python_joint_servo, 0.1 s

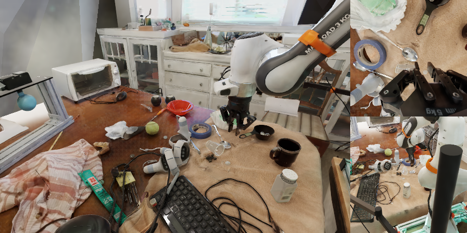R joints -31 6 25 -140 -15 145 -68, 484 -56 106, 0 -10 -99, -96 27 -3, 28. Camera 380 533 506, 46 -72 -52, -85 -53 -1
arm.servo_j([-0.541, 0.107, 0.444, -2.437, -0.254, 2.526, -1.193])
arm.gripper.move(0.028)

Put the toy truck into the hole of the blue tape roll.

arm.servo_j([-0.498, 0.221, 0.457, -2.347, -0.242, 2.525, -1.081])
arm.gripper.move(0.027)
